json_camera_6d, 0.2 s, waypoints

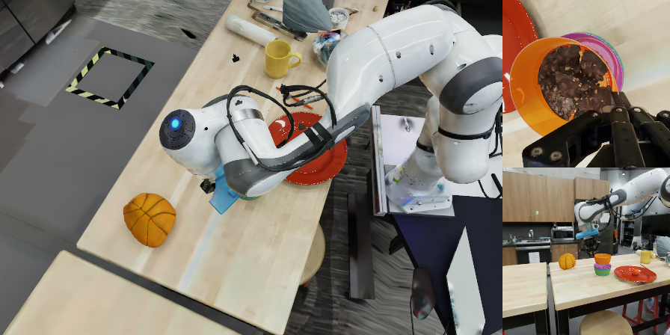R -52 31 853, 21 28 94, -73 69 -4, 1. Camera 904, -1 -45 -89
{"arm": {"position": [-0.052, 0.031, 0.853], "rotation": [0.653, 0.674, -0.346, -0.728, 0.685, -0.038], "gripper": 0.001}}

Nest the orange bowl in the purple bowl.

{"arm": {"position": [-0.051, 0.047, 0.885], "rotation": [0.654, 0.675, -0.341, -0.729, 0.683, -0.045], "gripper": 0.000}}
